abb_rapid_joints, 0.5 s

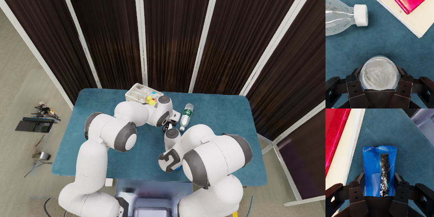R joints 13 4 8 -165 -11 161 121, 290 -130 36, -10 -9 -99, -72 69 1, 48. L joints -18 36 -15 -112 4 148 32, 521 -95 37, -3 -11 -99, -94 34 -1, 54. Camera -92 -38 1229, 54 -1 -84, 1 -100 2
T_ROB_R: MoveAbsJ [13.4,3.9,8.5,-164.8,-10.9,161.2,121.2], vmax, fine, tool0;
T_ROB_R: g_MoveTo 48.3;
T_ROB_L: MoveAbsJ [-17.7,36.0,-14.7,-111.6,3.8,148.2,32.0], vmax, fine, tool0;
T_ROB_L: g_MoveTo 54.3;

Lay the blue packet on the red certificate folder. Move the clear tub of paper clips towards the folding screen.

T_ROB_R: MoveAbsJ [13.6,-3.7,9.9,-166.4,-5.9,155.4,116.3], vmax, fine, tool0;
T_ROB_R: g_MoveTo 48.5;
T_ROB_L: MoveAbsJ [-16.3,31.6,-16.0,-113.5,2.2,145.0,33.0], vmax, fine, tool0;
T_ROB_L: g_MoveTo 14.3;
